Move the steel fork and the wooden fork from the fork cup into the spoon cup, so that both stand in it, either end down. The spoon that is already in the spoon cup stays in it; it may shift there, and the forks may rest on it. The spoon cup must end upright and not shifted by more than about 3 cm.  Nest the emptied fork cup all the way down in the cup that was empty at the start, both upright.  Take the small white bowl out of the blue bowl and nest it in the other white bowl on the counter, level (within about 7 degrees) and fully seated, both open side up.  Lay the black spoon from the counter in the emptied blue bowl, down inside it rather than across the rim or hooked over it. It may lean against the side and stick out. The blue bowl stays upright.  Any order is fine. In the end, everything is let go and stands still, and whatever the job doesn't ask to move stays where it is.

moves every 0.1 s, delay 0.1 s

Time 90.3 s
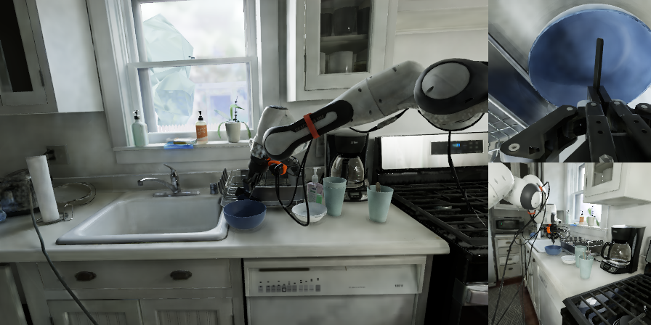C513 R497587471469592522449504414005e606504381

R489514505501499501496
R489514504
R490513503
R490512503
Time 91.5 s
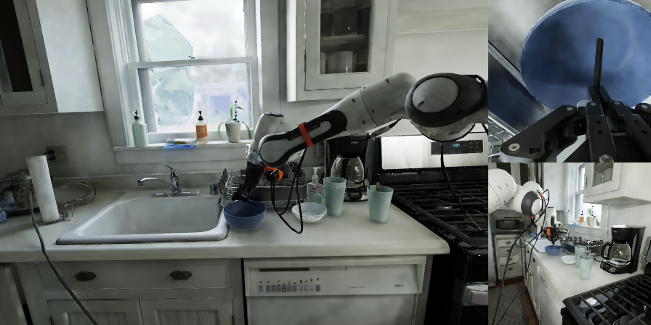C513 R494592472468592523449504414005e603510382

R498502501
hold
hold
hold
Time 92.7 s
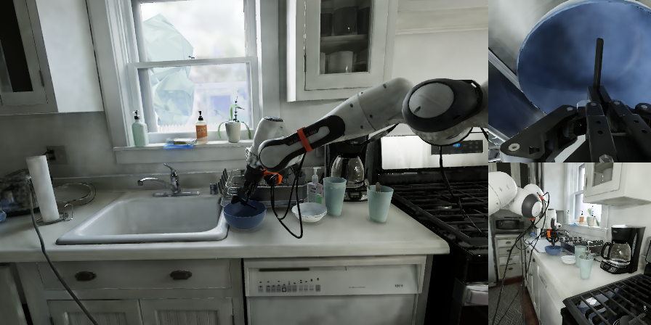C513 R493596473468592523450504414005e603512383

R499521499
R499516499
R499513500
R499510500
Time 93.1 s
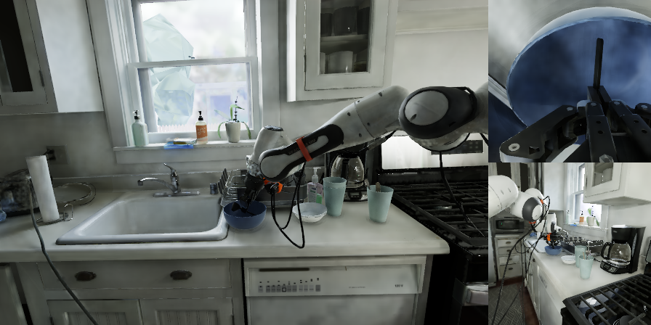C513 R493604472468592523450504413005e602516383

R499509501
R499508501
R499509501
R499509501
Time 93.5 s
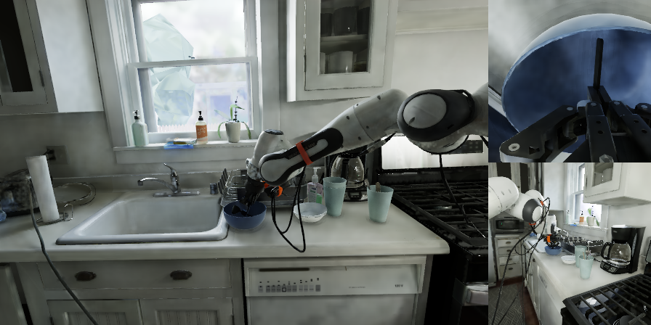C513 R494606472468592523450504413005e602517384

R499509501
R499506501
R499503501
R499501501
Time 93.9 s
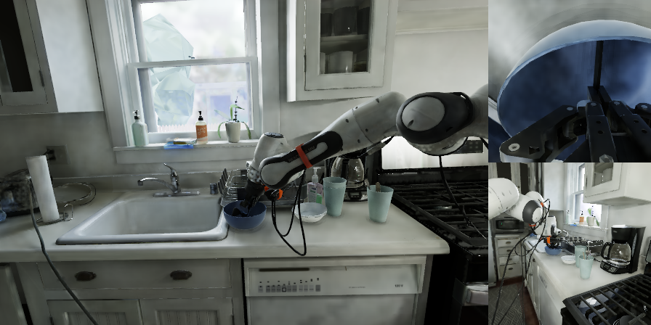C513 R494608472468592523450504413004e601518384

hold
hold
hold
R499500501501500501540
R499500501501500501540
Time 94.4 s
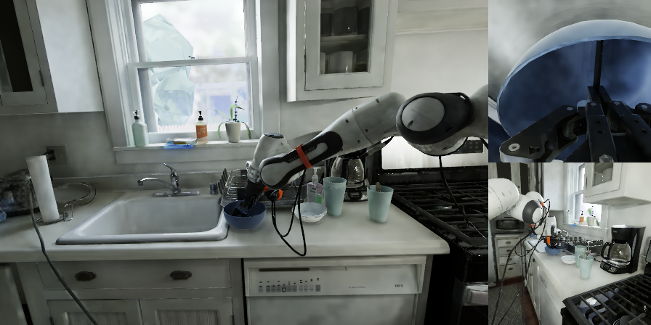C513 R493608472468592523450504413005e601518384

R500492500500500500540
R501484500500500500540
R501470499500501500540
R502458498499500500540
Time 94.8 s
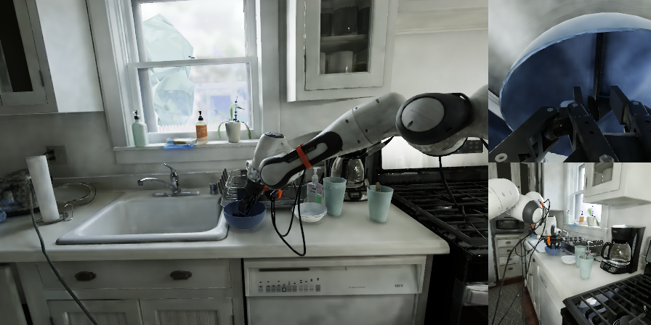C513 R493607474467591524450505413037e601518384

R503443492499500499540
R504433486497500498537
R506428476496500498529
R508427468495501498520
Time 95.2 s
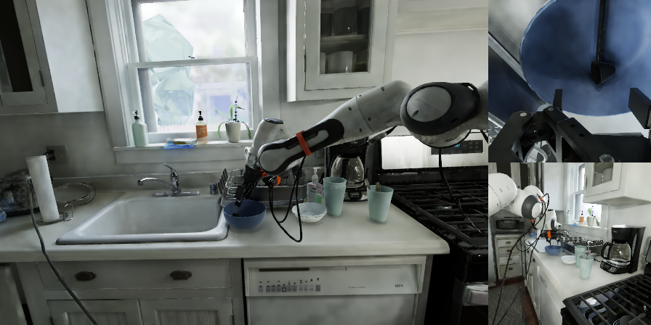C513 R491589475465590528450507414077e602510381

R510440465495501498511
R513453464494501497500
R514474469494501497500
R514489475494501497500
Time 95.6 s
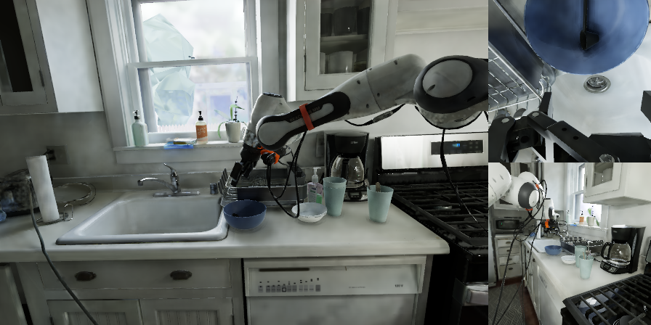C513 R490572471465589528451508413088e604502378

R513499481494501498500
R513503484494501498500
R512502485494501498500
R510500485494501499500
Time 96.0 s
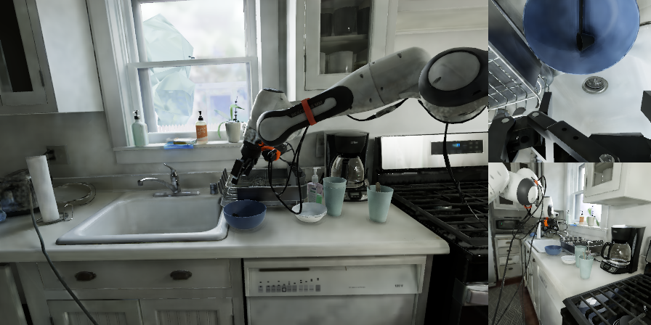C513 R491571469466590527451508413088e605499377

R509499486495501499500
R507498489497501499500
R505499493
R502500496
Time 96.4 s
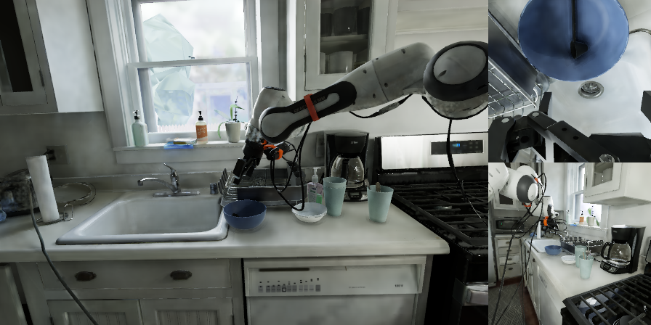C513 R493571465467591524450504414088e607496377

hold
R499502502
R498501503
R498501503
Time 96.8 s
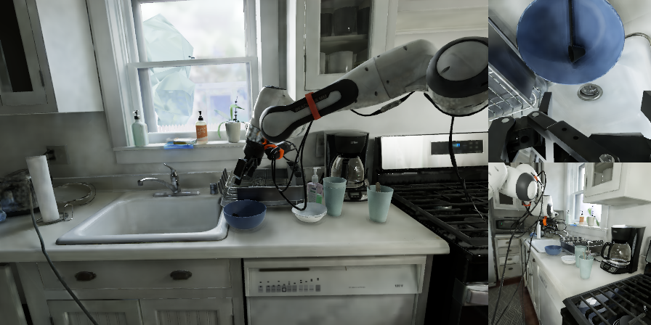C513 R494571464467592523450504414088e607495376

R497501503
R497501503
R497500503
R497500503
R497500503
R497500503
R497500503
R497501502
R497501502
R498501501
R498500500
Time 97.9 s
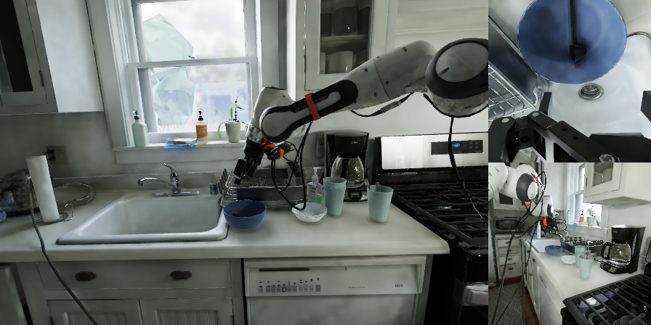C513 R493571465467591523449504414088e607496376

hold
hold
hold
hold
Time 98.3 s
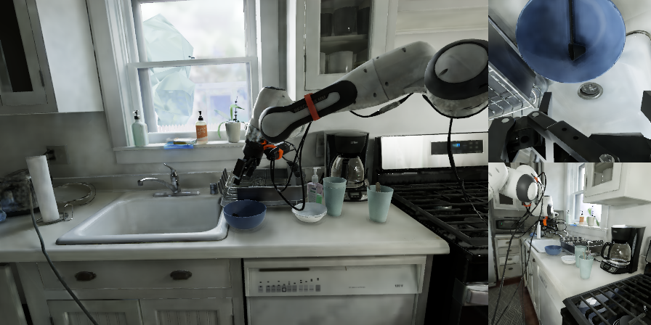C513 R493571465467591523450504414088e607496376

done
